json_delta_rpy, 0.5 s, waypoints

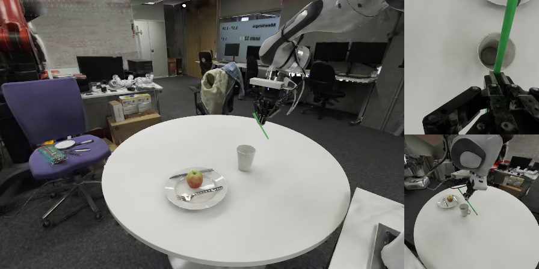R 548 -197 234, 3 36 -93, 100 -4 2, 7. Camera 179 563 567, 62 -65 -44, -72 -69 -1

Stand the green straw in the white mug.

{"arm": {"position": {"x": 38.0, "y": 95.9, "z": 49.7}, "rotation": {"roll": 22.5, "pitch": 0.1, "yaw": -8.0}, "grip": 0.00}}
